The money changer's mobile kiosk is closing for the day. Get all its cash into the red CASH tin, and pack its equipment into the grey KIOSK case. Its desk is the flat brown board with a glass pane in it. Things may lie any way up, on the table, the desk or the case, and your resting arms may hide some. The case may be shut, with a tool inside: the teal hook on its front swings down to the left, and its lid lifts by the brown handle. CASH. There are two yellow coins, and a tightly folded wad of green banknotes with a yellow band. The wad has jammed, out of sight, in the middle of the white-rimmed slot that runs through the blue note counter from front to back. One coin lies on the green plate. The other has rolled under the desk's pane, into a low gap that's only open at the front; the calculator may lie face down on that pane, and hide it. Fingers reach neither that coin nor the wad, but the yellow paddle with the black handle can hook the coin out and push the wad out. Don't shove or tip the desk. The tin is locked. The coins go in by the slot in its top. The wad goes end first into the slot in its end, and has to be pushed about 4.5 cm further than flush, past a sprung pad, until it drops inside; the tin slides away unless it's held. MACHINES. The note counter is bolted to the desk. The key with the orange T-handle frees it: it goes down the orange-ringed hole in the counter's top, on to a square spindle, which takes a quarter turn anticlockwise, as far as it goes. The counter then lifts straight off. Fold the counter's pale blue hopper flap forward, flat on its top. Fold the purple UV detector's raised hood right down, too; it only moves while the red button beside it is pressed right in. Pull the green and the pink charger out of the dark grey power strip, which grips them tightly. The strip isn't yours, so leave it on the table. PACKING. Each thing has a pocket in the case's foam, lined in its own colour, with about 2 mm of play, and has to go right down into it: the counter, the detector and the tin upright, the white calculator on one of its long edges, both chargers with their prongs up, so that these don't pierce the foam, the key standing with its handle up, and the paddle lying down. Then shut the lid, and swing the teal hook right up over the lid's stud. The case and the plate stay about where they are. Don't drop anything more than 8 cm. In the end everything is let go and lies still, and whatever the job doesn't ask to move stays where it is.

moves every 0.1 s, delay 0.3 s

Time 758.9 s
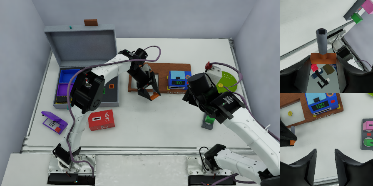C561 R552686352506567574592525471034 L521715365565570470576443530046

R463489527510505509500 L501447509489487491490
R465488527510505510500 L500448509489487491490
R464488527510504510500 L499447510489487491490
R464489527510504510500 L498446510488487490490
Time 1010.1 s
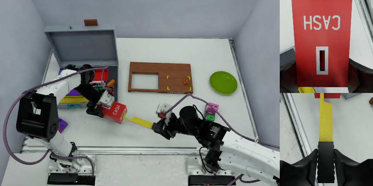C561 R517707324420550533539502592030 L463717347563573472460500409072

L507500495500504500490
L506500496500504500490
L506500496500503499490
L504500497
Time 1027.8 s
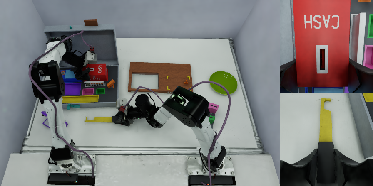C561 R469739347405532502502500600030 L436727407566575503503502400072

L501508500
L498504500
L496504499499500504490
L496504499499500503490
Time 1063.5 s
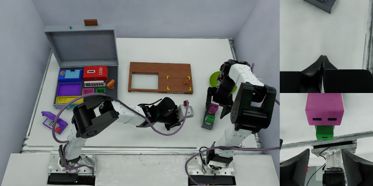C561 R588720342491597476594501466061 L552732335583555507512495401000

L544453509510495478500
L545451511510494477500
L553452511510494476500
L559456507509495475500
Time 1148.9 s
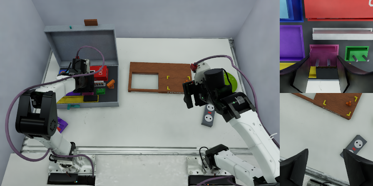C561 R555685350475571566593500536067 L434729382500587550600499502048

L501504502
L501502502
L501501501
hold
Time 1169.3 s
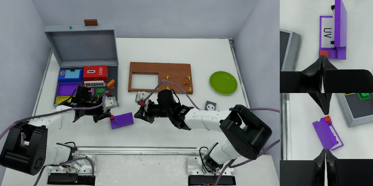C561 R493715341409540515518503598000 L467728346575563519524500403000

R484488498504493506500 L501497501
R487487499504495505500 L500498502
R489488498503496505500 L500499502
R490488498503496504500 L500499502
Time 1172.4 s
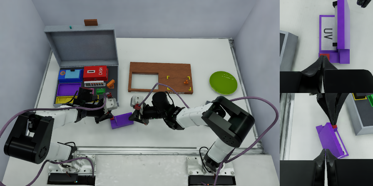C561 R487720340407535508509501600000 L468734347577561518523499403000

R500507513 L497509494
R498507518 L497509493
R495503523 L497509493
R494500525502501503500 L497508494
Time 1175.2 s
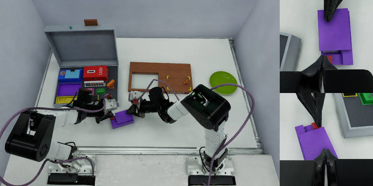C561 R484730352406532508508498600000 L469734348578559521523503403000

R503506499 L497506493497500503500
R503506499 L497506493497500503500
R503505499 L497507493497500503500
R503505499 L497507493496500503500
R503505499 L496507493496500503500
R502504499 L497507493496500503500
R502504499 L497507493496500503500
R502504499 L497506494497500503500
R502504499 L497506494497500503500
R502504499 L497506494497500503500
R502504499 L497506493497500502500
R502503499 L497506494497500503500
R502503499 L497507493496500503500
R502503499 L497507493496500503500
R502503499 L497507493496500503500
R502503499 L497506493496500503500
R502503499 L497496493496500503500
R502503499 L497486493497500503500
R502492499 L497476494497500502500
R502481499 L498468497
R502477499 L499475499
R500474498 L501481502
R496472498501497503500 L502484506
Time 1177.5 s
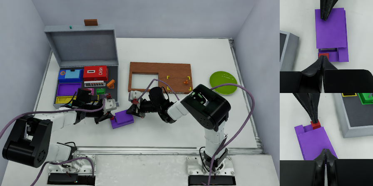C561 R484730352406534509509499600000 L468731346577561519524500403000

R492469498503496505500 L503484510505501499500
R490466498504495506500 L504482513506501499500
R488463498505495507500 L505481514507501498500
R487461499506495508500 L505483514507501498500
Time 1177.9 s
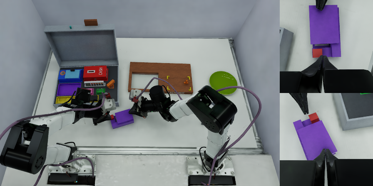C561 R487730352409541511513503599000 L467731343576564515524494403000

R486461500507495509500 L504489508505501499500
R484461500507494511500 L502496503
R482461501508494512500 L501499501
R482460501508493512500
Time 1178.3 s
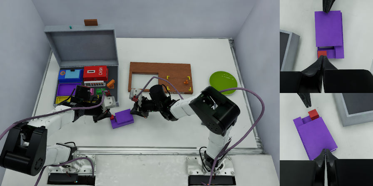C561 R489730352411544511515505599000 L468727346576562518524499403000

R482460501508493512500
R482460501508493512500
R482461501509494512500
R482463502509494512500
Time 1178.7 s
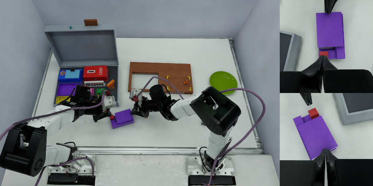C561 R489730352411545511515506599000 L468726346576562518524500403000

R486472502507495510500
R489482502505497507500
R494491501503498504500
R497497500
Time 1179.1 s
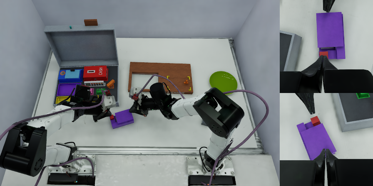C561 R487723352408538510511502599000 L468726346576562518524500403000

hold
hold
R500502499
R500503499
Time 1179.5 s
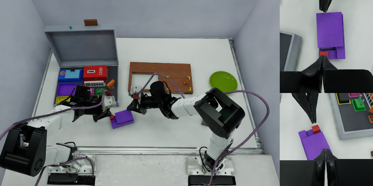C561 R485720353406534509510499600000 L468726346576562518524500403000

R501503499
R501503500
R501503500
R501503500
R501503501
R501503501
R502504485497496497500
R503505470495491496500
R504504470495491496500
R506503461495488496500
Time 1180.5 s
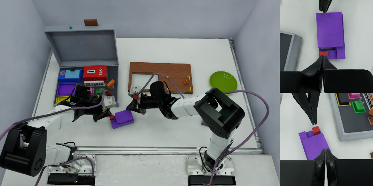C561 R485720352406534509509499600000 L468726346576562518524500403000

R509505455493486496500
R511509448492484494500
R511510443491482494500
R512509442491482494500
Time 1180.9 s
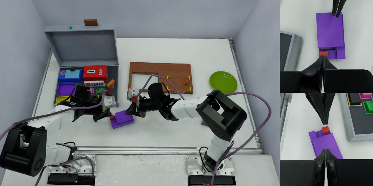C561 R484720344407537500501503600000 L468726346576562518524500403000

R512509443490482494500
R513509442490481493500
R513509442490481493500
R514509442490482493500
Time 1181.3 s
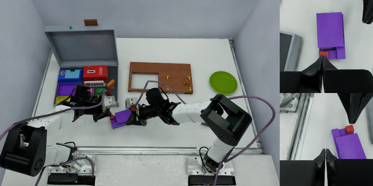C561 R484720330410540483486510598000 L468726346577562519524500403000

R515508442490482493500
R516508442489482493500
R516508444489482493500
R517508444489482493500
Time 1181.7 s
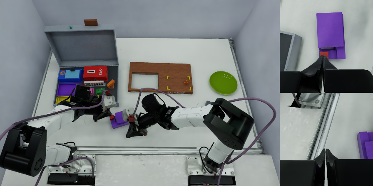C561 R485721314416542466470517594000 L468726346577562519524500403000

R517507444489482493500
R517507444489482494500
R517507444489482493500
R517507445489482493500
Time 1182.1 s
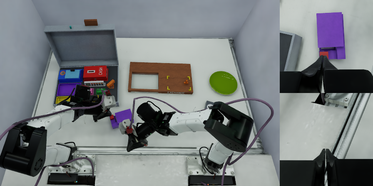C561 R486722299425543450457526586000 L468726346577562519524500403000

R518508446488483491500
R517510454488486489500
R516510462488489488500
R511508492491498488500
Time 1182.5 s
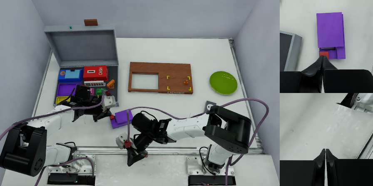C561 R487722284436541435443531576000 L468726346577562519524500403000

R506505517494507488500
R504503527497510489500
R504505537498513489500
R505507540499515488500
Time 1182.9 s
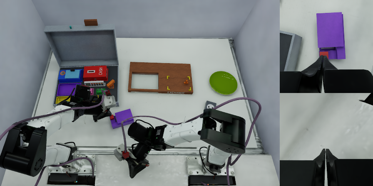C561 R489724277444542429441540570000 L468726346577562519524500403000

R505508541500515489500
R504508544501516489500
R504509545502517488500
R504509542501516488500
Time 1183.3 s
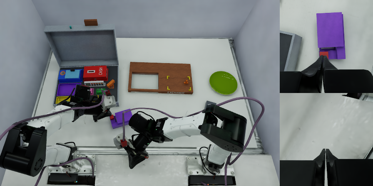C561 R488724290437546438455543578000 L468726346577562519524500403000

R511507543501518489500
R517505542501519489500
R520504536501517490500
R524497534502517493500
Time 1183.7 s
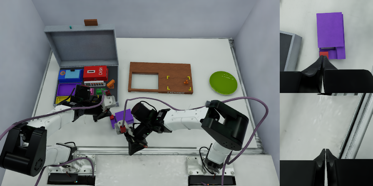C561 R487724303431552450470542586000 L468726346577562519524500403000

R528491533503518495500
R530491530503517496500
R534493530502519495500 L502498499499500504540
R535496529501519494500 L504496499498499508540
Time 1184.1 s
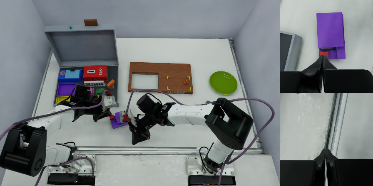C561 R492723315426557465487539591000 L468726346577562519524500403000

R534499526500518493500 L505496498497499510540
R535497528501518494500 L504497496494498514540
R536497528501518494500 L501500493491496518540
R535499525500518494500 L499501493490496519533
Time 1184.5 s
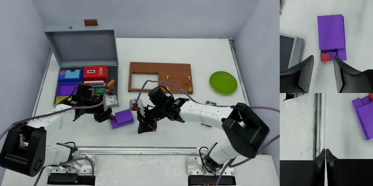C561 R500717326421559483504533594000 L470724348575564519522503402042

R535498526500518495500 L497502491489495521510
R535499526500519495500 L495504490489494523505
R534500525500518495500 L494504489489494522500
R534499527501519495500 L494505489490494523500
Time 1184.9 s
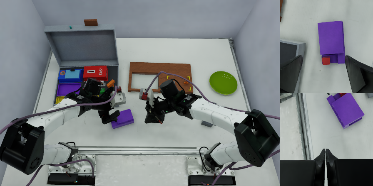C561 R508712336420560500521528594000 L474721348565574516521503402087

R534498527501519496500 L492508489490494524500
R532498526500518496500 L492508490491494523500
R532495529501518497500 L492511490491495523500
R532493530502519497500 L491513491491494524500
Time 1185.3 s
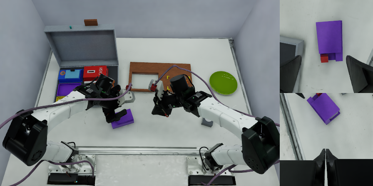C561 R516709345423561517537523590000 L476720348551585513522501402087

R529491530502518497500 L492513491492495522500
R530486533504519498500 L492513491492495523500
R530484535504519498500 L492512490493496524500
R529487533504518499500 L492510491493496522500
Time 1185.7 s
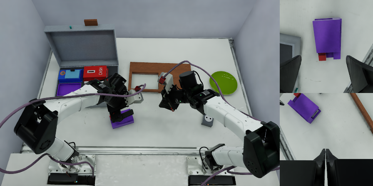C561 R525707353429562532553519583000 L478723347534594508524500403087

R529487533504518499500 L491509491494496521500
R527488530504517499500 L488507491494496519500
R525488530504516499500 L487505492495496517500
R521488527505515499500 L488504491496497515500
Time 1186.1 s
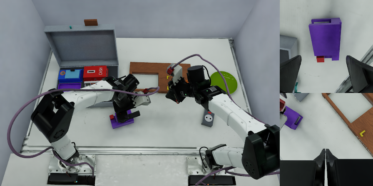C561 R533703362436562546566515574000 L480726347517598503525499403087

R515491520504511500500 L487502491496498512500
R513494518503509500500 L487500491497498509500
R512493518503508500500 L487499492498498507500
R513492519503508500500 L488499493498499506500
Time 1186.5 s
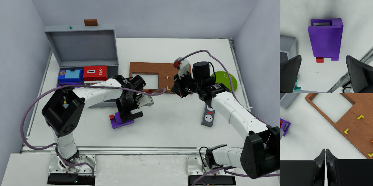C561 R539700368443561555575511565000 L481728347508600502527500404087

R512493518503508500500 L489499493498499506500
R511495517502508501500 L490499493498499505500
R511497516502507501500 L493500495499499504500
R511497516502507500500 L496500497
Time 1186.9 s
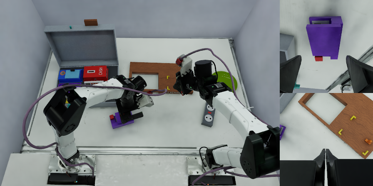C561 R541698371446560559578509561000 L480728346505600501528499404087

R510496516503507500500
R508496513502505500500
R506497511502504501500
R505498510501504501500
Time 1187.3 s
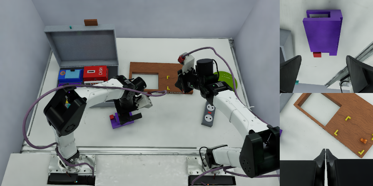C561 R543698373449560562581509558000 L478728345501600500529499404087

R505499509501503501500
R505499508501503501500
R505499508501503500500
R504499507
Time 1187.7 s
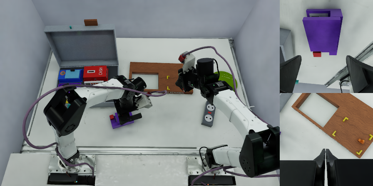C561 R543698374450559563582509557000 L478728345501600500529500404087

R502498505
R501499503
hold
hold
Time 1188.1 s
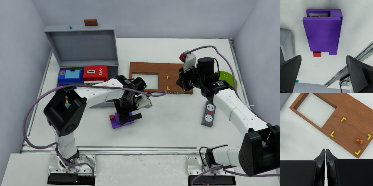C561 R544697376451559564583508555000 L478728345501600500529500404087

hold
hold
L500504500
L500507499
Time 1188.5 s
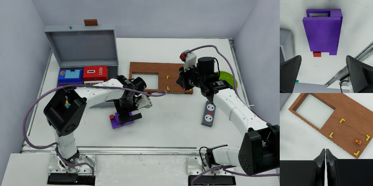C561 R545697376451558565583508555000 L478728345501600500529500404087

L499512499
L500516500500500501500
L502519501
L503519502
L502515502
L502513503
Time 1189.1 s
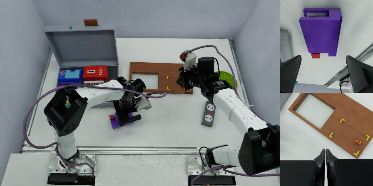C561 R545697376451558565583508555000 L477731344500600499529499404087

L502512503
L502513503
L501511502
L501511502
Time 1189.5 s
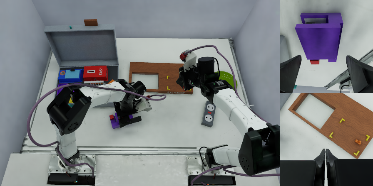C561 R545697376451558565583508555000 L477734344500600499528499404087

L501511502
L501511502
L501509502
L501506502
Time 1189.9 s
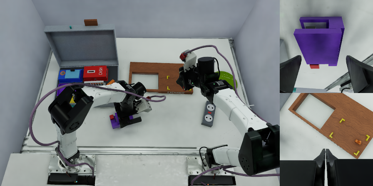C561 R545697376451558565583508555000 L477737344500600499528499404087

L501504502
L500504501
L500503500
L499502500
